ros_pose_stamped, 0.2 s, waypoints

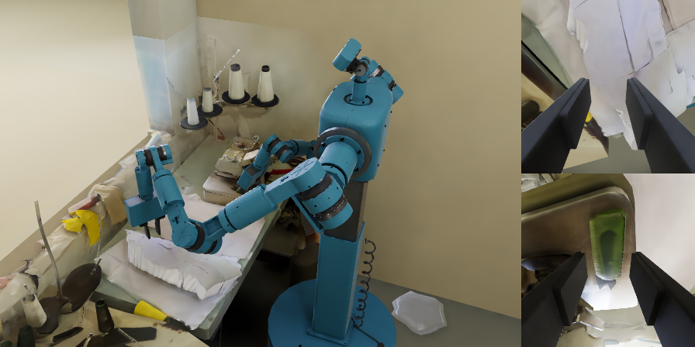R 428 -64 117, 41 -9 -91, 21 98 0, 36. L 572 386 198, 0 0 -100, -55 -84 1, 30. Camera -259 1452 1332, 31 -76 -56, -93 -38 0
right_pose: {position: {x: 0.4275, y: -0.0643, z: 0.1166}, orientation: {x: 0.101, y: 0.971, z: -0.023, w: 0.214}}
right_gripper: {position: 0.0358}
left_pose: {position: {x: 0.5724, y: 0.3858, z: 0.1985}, orientation: {x: 0.958, y: -0.285, z: -0.001, w: 0.003}}
left_gripper: {position: 0.0299}

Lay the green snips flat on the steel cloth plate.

right_pose: {position: {x: 0.4275, y: -0.0642, z: 0.1156}, orientation: {x: 0.101, y: 0.971, z: -0.023, w: 0.214}}
right_gripper: {position: 0.0401}
left_pose: {position: {x: 0.5723, y: 0.3859, z: 0.1982}, orientation: {x: 0.958, y: -0.285, z: -0.001, w: 0.003}}
left_gripper: {position: 0.0304}
